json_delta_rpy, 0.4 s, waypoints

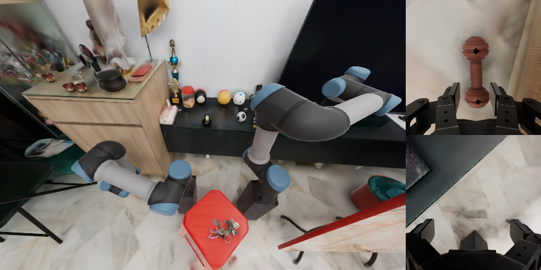R 333 -531 755, 2 -1 -100, -66 -75 -1, 85. L 120 840 85, 44 10 -89, 87 21 45, 35. Camera -328 115 1277, 68 4 -73, 8 -100 1

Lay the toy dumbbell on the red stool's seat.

{"right": {"position": {"x": 0.1, "y": -0.1, "z": 0.0}}, "left": {"position": {"x": 18.8, "y": 9.8, "z": -33.6}, "rotation": {"roll": -6.1, "pitch": -1.7, "yaw": -0.6}}}
